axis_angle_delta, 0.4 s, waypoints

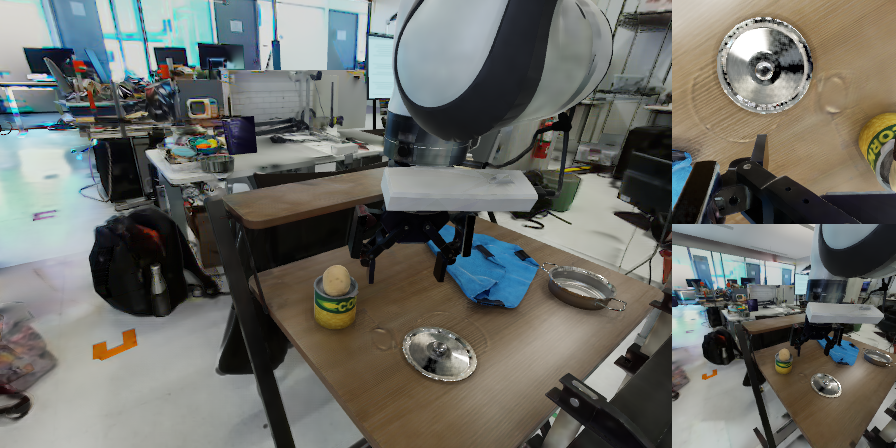R 554 157 97, 2 -1 -100, 43 90 0, 85. Camera 275 438 355, 77 -48 -42, -51 -86 3

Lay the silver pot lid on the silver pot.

position: -5.1 -3.2 -6.2; rotation: 0.12 -0.03 0.99 5.9; gripper: 8.5
